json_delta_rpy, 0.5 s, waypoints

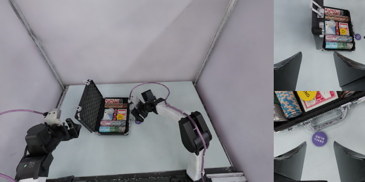R 394 -49 77, 26 59 -77, 92 -40 0, 61. L 246 291 241, 90 -13 -41, -5 -98 21, 70. Camera -79 -14 869, 66 -3 -75, -5 -100 0

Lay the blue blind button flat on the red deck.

{"right": {"position": {"x": 0.7, "y": -0.8, "z": -58.7}, "rotation": {"roll": -0.3, "pitch": 0.4, "yaw": 0.0}}, "left": {"position": {"x": -0.1, "y": 0.0, "z": -0.2}, "rotation": {"roll": 0.0, "pitch": 0.1, "yaw": 0.0}, "grip": 0.83}}
